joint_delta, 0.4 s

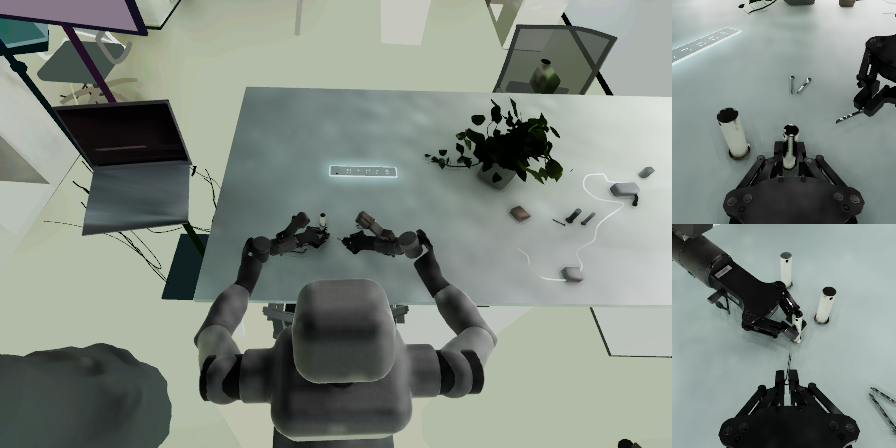R joints 30 34 -37 -85 23 27 40, 510 -47 63, 39 76 -51, 89 -45 0, 5. L joints -32 21 37 -60 -23 2 -45, 564 21 29, 44 -85 -30, -89 -46 0, 13. Camera -140 32 1151, 55 -4 -83, -3 -100 3

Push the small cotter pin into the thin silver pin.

R500500503497503499500496 L500500500500500500500487
